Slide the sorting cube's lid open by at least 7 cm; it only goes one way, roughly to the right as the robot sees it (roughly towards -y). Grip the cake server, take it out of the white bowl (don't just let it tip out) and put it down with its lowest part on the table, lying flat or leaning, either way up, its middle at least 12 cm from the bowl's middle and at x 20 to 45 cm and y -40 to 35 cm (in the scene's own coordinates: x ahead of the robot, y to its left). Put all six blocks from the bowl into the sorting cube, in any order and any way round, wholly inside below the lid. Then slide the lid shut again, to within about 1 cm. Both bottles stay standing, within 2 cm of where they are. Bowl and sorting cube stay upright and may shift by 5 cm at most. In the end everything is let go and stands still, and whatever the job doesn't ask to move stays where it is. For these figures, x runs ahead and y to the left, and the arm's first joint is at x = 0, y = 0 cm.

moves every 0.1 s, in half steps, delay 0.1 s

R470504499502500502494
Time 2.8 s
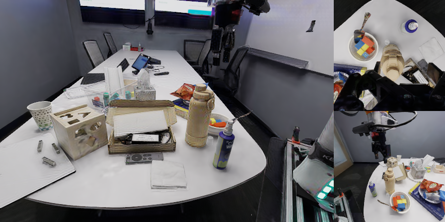C526 R547525391505600496441500419085e640437324

R440508497503502505494
R411512496505502507500
R424508494
R416508495501504504494
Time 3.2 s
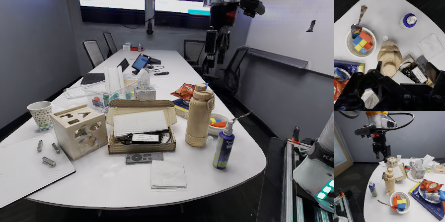C526 R541527390503600499441501419079e637436326

R407506497501504506494
R395504497503504507500
R417502497501504504500
R413504496501504504494
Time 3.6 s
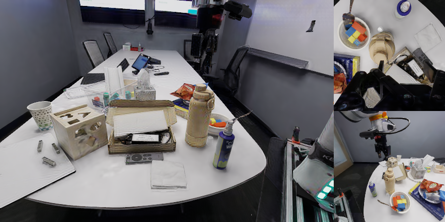C526 R531529390500600501441501419073e631434329

R405506497503504507494
R393506497502506509500
R385508495502506509494
R383510497503504507494
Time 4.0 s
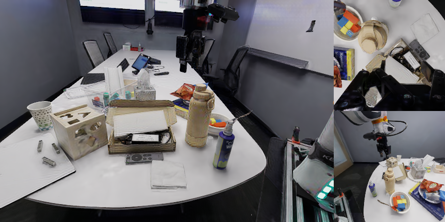C526 R519530389497600503440501420066e624433333

R383510497503504507500
R411506500501504504500
R412506502503504505494
R408504505505504505494
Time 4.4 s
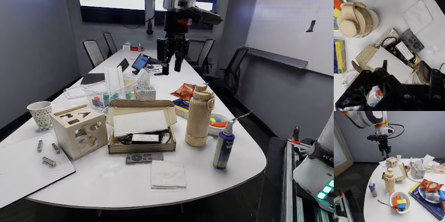C526 R505532388494600504439500421060e614433338

R396504503507504507500
R418504503505504505500
R414506503505504505494
R408508503507504505494
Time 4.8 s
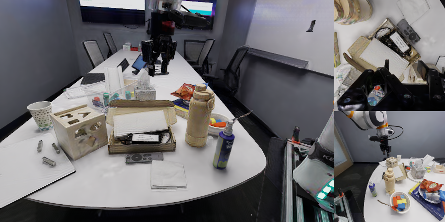C526 R494533387491599506439499421054e607434342

R396508503507504507500
R386512501507504507492
R382514501507504507492
R382516503508504510495
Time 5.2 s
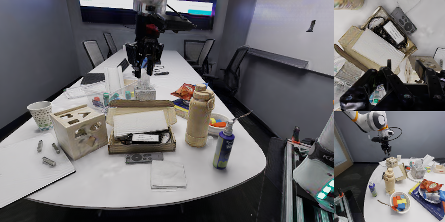C526 R482535387488599509438500422043e599436345

R410512504507504507500
R412514504507504507492
R408514503507504507492
R396516503508504510492
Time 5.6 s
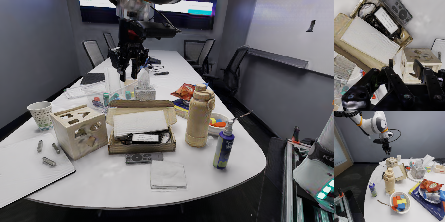C526 R470538387484598512437500422036e590440349

R388522500507504507500
R384526499503504505500
R382530501
R381532505
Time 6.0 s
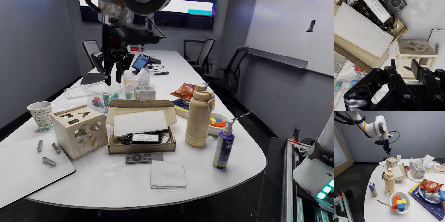C526 R457541386481597515437500423032e581445352

R385534505
R389536506
R391536506
R391538506
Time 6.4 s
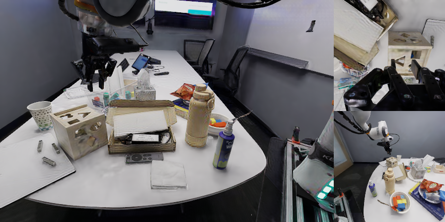C526 R442547385480597514437498423032e569454355

R397536508
R419526510
R429522511
R439518511
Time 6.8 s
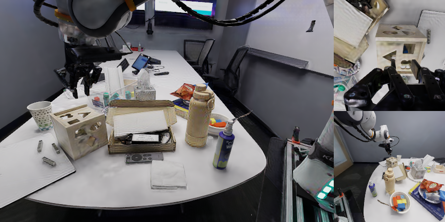C526 R430553384480597513437498423032e559465357

R445514512504504499500
R452512509504502499500
R457510511506502499500
R464506510506502499500
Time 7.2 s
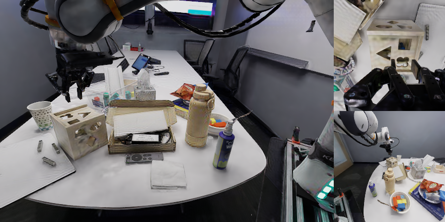C526 R424557384480597513437498423032e553472357

R470504509506502499500
R472502509505502497500
R476502510505502497500
R474502509
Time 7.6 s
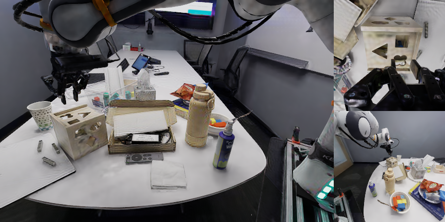C526 R420558384480597514436498423032e551477357

R480500511
R486498510
R490496508
R494492509
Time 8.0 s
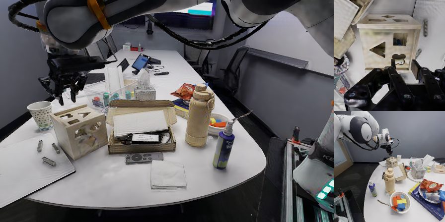C526 R418560384480597513436498423032e549480357

R496492509
R496492509
R497494508
R497498504
